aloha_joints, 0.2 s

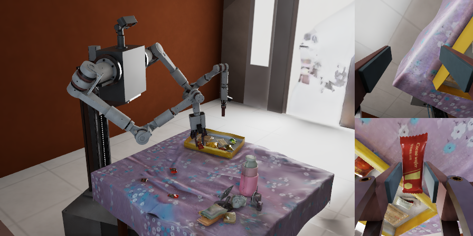R joints 140 -105 -114 -71 18 114 93, 468 10 91, 6 17 -98, -84 -53 -14, 31. L joints -121 -68 116 -107 -38 124 -50, 509 416 142, 0 1 -100, 23 -97 -1, 67. Camera 949 -1676 884, -32 88 -34, 94 34 0
[-2.119, -1.192, 2.030, -1.873, -0.656, 2.157, -0.873, 0.85, 2.446, -1.829, -1.993, -1.240, 0.317, 1.984, 1.628, 0.39]

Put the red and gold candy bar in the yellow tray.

[-2.119, -1.192, 2.030, -1.873, -0.656, 2.157, -0.873, 0.87, 2.452, -1.921, -2.011, -1.163, 0.309, 1.892, 1.658, 0.36]
